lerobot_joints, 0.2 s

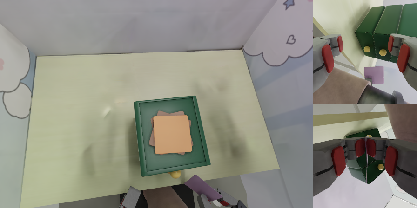R joints -156 120 -65 99 98 -85 -125, 106 -100 65, 71 68 -21, -56 71 42, 9. L joints -94 -93 -74 -92 27 147 121, 139 136 91, 75 -50 -44, 36 -24 90, 106. Camera 285 102 629, 26 -14 -95, -11 -99 12
{"right_j1.pos": -156.2, "right_j2.pos": 120.0, "right_j3.pos": -64.7, "right_j4.pos": 98.8, "right_j5.pos": 97.9, "right_j6.pos": -85.1, "right_j7.pos": -124.6, "right_grip.pos": 9, "left_j1.pos": -94.0, "left_j2.pos": -93.5, "left_j3.pos": -73.7, "left_j4.pos": -92.3, "left_j5.pos": 27.5, "left_j6.pos": 147.1, "left_j7.pos": 121.4, "left_grip.pos": 100}

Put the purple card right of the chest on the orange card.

{"right_j1.pos": -154.6, "right_j2.pos": 120.1, "right_j3.pos": -67.6, "right_j4.pos": 108.0, "right_j5.pos": 90.9, "right_j6.pos": -85.2, "right_j7.pos": -129.1, "right_grip.pos": 8, "left_j1.pos": -93.8, "left_j2.pos": -93.5, "left_j3.pos": -73.7, "left_j4.pos": -92.3, "left_j5.pos": 27.6, "left_j6.pos": 146.8, "left_j7.pos": 121.3, "left_grip.pos": 100}
